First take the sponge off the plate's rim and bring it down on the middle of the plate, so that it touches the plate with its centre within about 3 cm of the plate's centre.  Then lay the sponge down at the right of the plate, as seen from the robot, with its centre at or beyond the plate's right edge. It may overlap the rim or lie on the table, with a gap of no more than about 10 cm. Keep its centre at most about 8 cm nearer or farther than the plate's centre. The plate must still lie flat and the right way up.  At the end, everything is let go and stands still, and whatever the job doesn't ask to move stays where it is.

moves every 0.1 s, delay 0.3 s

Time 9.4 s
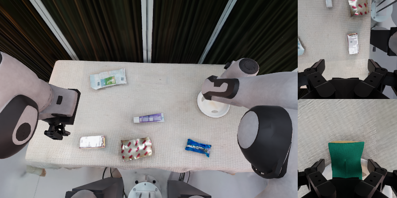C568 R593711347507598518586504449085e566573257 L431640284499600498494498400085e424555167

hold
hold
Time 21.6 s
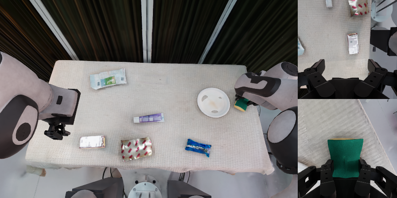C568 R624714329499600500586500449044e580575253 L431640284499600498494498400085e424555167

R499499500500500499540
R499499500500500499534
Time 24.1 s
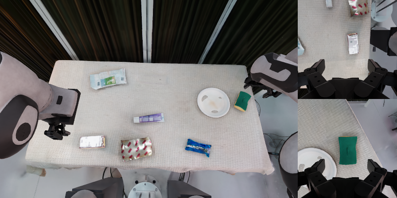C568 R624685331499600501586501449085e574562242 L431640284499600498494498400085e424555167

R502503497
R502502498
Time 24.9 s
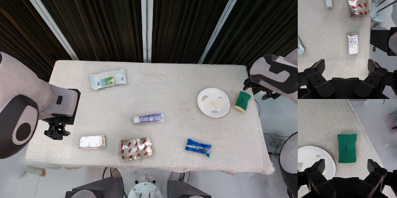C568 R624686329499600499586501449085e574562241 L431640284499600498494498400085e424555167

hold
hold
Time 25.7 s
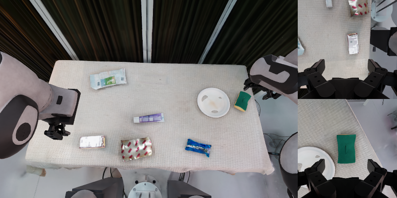C568 R624686329500600499586500449085e574562241 L431640284499600498494498400085e424555167

hold
hold
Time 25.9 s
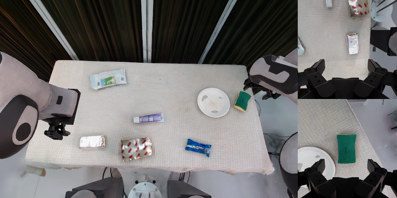C568 R624686329499600499586500449085e574562241 L431640284499600498494498400085e424555167

hold
hold
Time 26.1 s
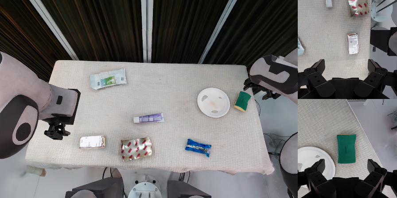C568 R624686329499600499586500449085e574562241 L431640284499600498494498400085e424555167

done
